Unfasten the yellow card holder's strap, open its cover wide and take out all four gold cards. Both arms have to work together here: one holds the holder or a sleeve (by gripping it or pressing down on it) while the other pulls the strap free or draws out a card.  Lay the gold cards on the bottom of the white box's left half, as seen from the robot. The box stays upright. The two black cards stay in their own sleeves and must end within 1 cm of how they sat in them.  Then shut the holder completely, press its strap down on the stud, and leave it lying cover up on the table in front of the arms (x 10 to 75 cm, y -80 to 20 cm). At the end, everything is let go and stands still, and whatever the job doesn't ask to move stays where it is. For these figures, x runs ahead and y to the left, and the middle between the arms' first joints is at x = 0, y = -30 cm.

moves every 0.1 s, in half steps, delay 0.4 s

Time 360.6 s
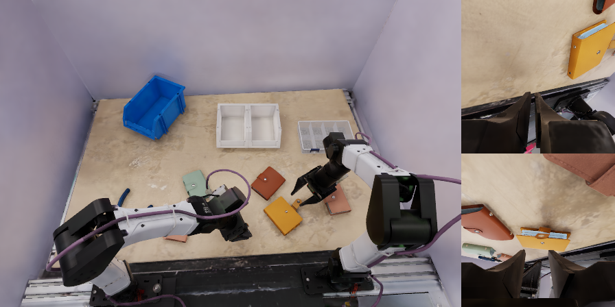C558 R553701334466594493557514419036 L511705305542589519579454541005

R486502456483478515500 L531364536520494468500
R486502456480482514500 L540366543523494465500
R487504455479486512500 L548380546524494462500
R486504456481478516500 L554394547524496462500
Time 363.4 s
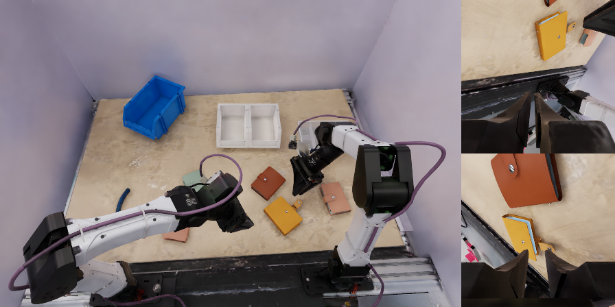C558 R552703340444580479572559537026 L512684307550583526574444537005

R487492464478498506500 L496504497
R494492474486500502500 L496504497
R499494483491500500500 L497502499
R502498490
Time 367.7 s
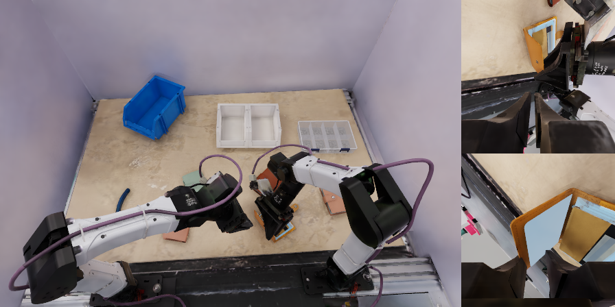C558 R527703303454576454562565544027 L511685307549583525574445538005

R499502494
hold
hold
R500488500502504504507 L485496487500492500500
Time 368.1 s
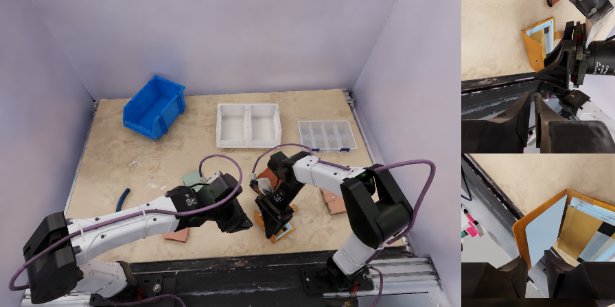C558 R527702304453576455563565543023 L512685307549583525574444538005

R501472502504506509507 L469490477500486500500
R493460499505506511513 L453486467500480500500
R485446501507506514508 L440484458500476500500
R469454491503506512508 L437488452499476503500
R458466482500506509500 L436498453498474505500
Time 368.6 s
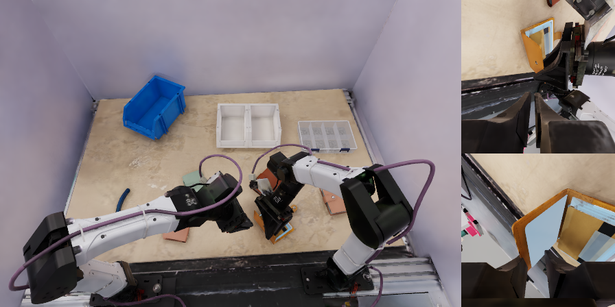C558 R527702304453576454563565543027 L511684307549583526573444539005

R447484477499504507500 L450510469499480507500
R442496477499506507500 L462518481497486508500
R446506484500508509500 L475522490499492507500
R450510493502510508500 L482522491499494507500
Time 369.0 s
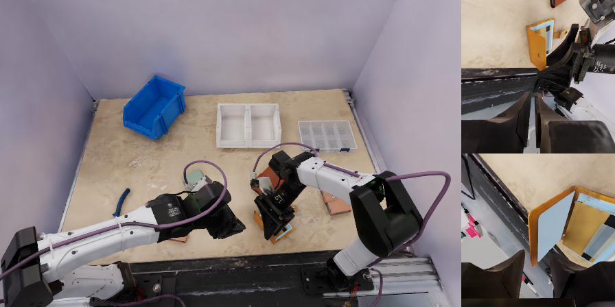C558 R526699303451576457561565545038 L505679303549581531567442545005

R455508499503510510500 L484522490499498507500
R463502507503508510500 L486520489501498506500
R469504506503508510500 L487516491
R472504507500506509500 L492508493
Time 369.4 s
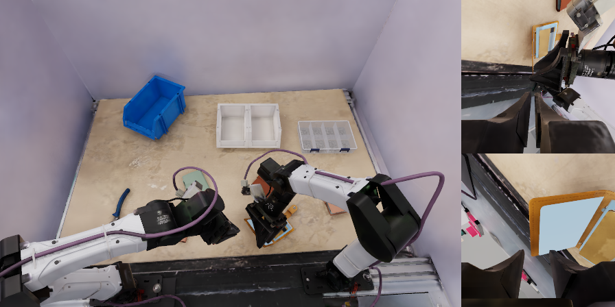C558 R520700297453576455562565545039 L502678301547582534564442550005

R475508503499504507500
R475508503499504507500
R476510500499504507500
R478510500499504507500
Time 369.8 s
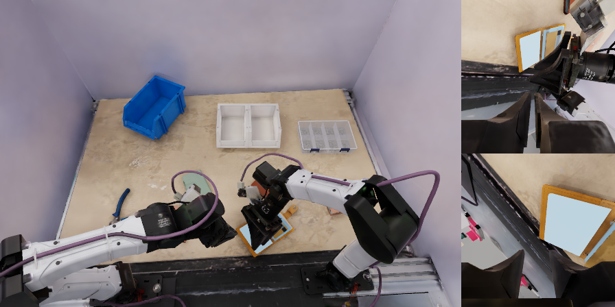C558 R517702297451576458562565545039 L500681299544583534566444551005

R479506503499504507500
R482500504499504507500
R484496508499504507500
R485494505499504507500
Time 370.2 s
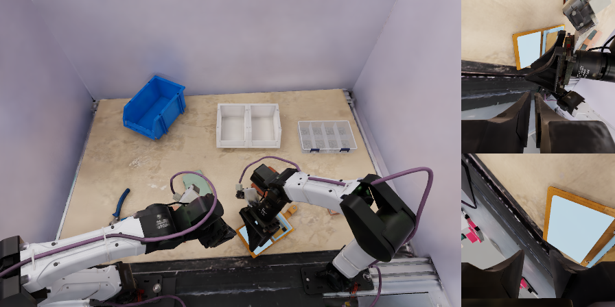C558 R516705296451576458562565545039 L500681299544583535565444551005

R487494504498502505500
R488494503498502505500
R490494503
R491494504
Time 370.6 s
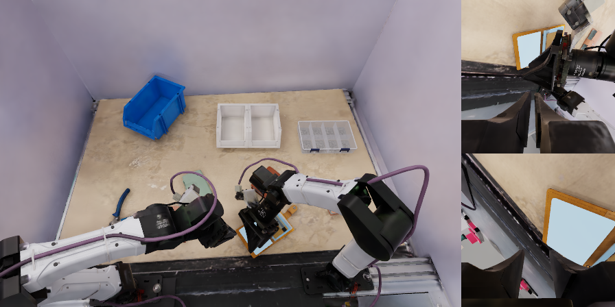C558 R515706296451576458562565544039 L500681299544583535565444551005

R493494503
R495496503
R497498504
R497498504
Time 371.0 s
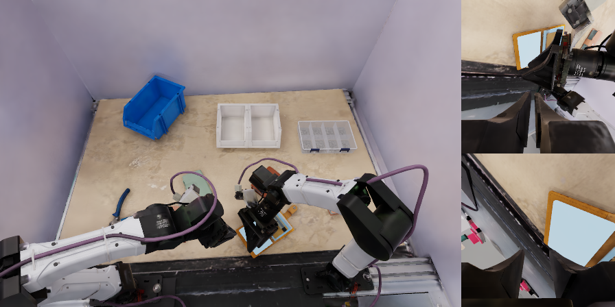C558 R514706296449575458561566543039 L500681299544583535565444551005

R497498504
R497498504
R497498504
R497498504
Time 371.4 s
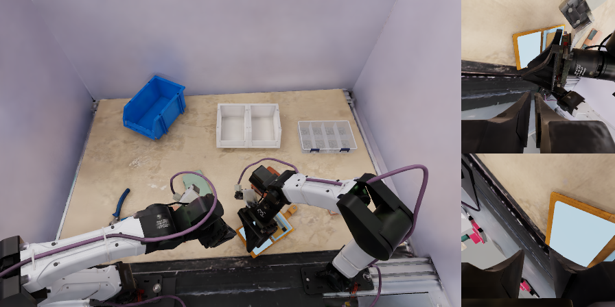C558 R514705296449574457561567543039 L500681299544583535565444551005

R497498504
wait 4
R516482519504504494490
R531464536508508489490
R541452549511510486492
R563464558517508476488
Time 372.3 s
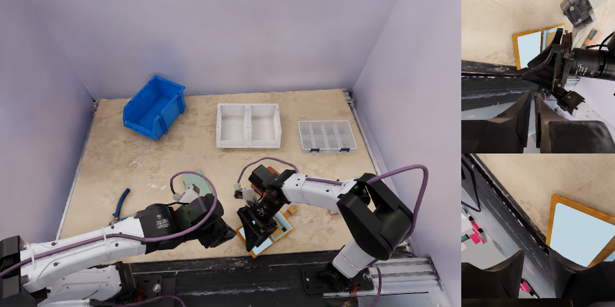C558 R513705296448574458561567543039 L500681299544583535565444551005

R581476559521502470488
R580490546520498468492
R587502547522496463490
R592508549525494459491
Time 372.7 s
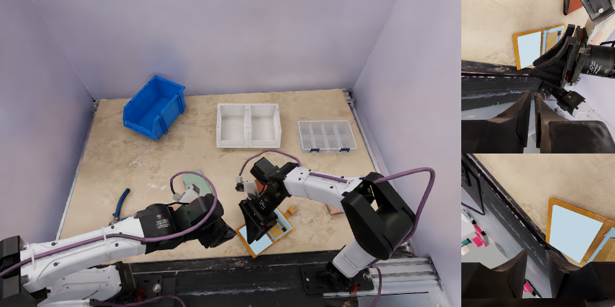C558 R514701302448576462564565542028 L500681299544583535565444551005

R579508540521494465494
R572514539519494466500 L523516511498502501500
R567520532518496467500 L545534520498504501500
R566522535519496465500 L567548530498506501500
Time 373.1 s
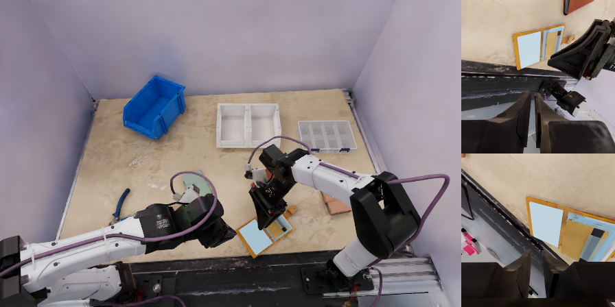C558 R522699311456585470572553545013 L500681299544583535565444551005

R555518527515496471500 L557530526501506497500
R555518531517496470490 L561518531505506491500
R557520535517498470490 L567510539507506488500
R558522539518498467495 L574520542506506490500
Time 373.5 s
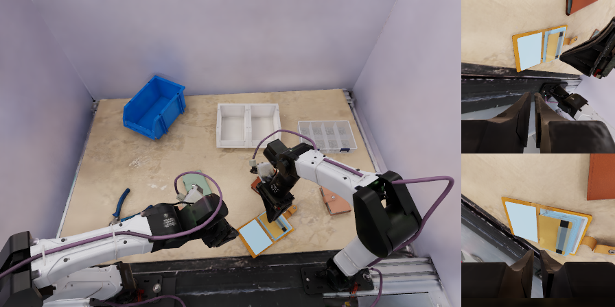C558 R529700316467592478577540550009 L502685300542584533567446552005

R551518533516498473500 L562518537505506493500
R539512526512498479500 L555510536506504490500
R529506519511498486500 L549498537508502489500
R523504516508498489500 L547498537508502489500
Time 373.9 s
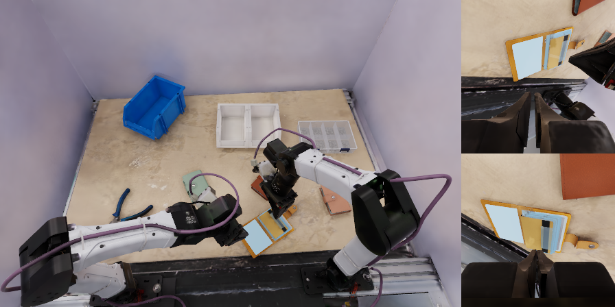C558 R534702320477596483580528553000 L509694303542585531569448551005

R522504514506498490500 L541502536505502493500
R521502512506498490500 L533500533505500493500
R518502509505498493500 L528496531505500493500
R512502507 L525492530505500493500
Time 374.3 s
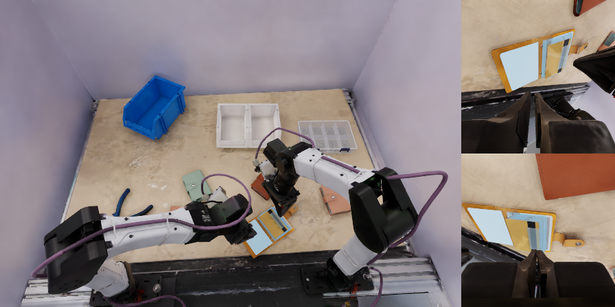C558 R537704322484598487582521554000 L516700305543585530569448550005

R506500504 L524492531505500496500
L524494531505500496500
L524496531505500496500
L517494527505500496500
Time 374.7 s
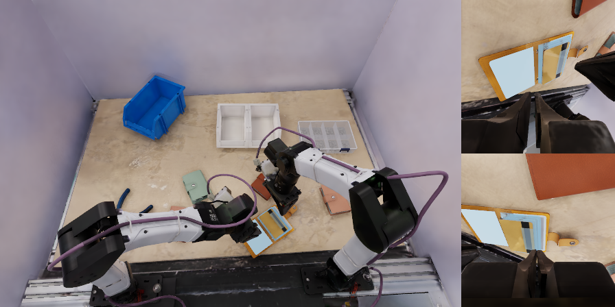C558 R539704323487599489582517555000 L519703307543585531569447549005

L514488524
L511484523505500496500
L511482523505500496500
L510482522
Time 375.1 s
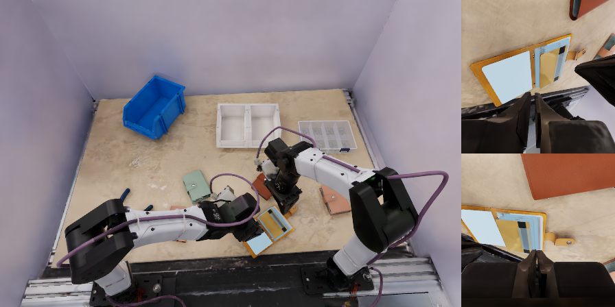C558 R540704324488599489582516555000 L521705308544585531569447549005

L510482522
L509486518
L504494509
hold
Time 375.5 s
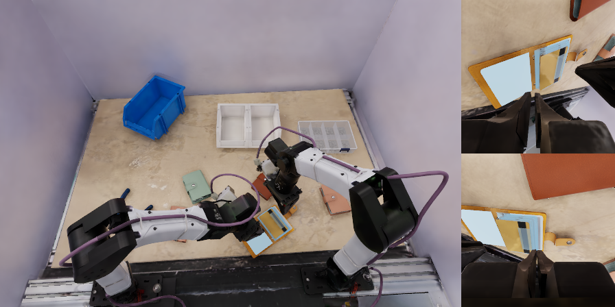C558 R540704324488599489582516555000 L521705308544584531569446549005

L499504498
hold
hold
hold
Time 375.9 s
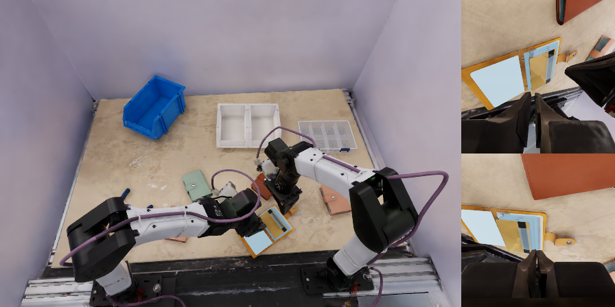C558 R540704324488599489582516555000 L523703311546583533567444548005

hold
R498504492 L508510503500500500506
R498510487 L515520504500500500506
R500510487 L515520504500500500505
R501514479 L518518505
R500512476 L518510505
